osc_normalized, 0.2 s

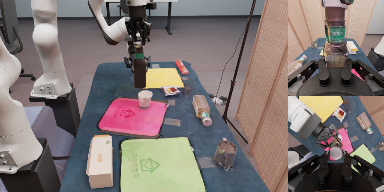R 471 82 360, 4 -2 -100, 75 -66 4, 37. L 472 82 221, 9 -95 -31, -100 -9 0, 50. Camera 447 -876 659, 4 85 -52, 100 -5 0

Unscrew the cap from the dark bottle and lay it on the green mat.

[-0.002, -0.001, -0.001, -0.003, 0.005, -0.001, 0.41, 0.002, 0.002, 0.001, 0.000, 0.000, 0.000, 0.30]
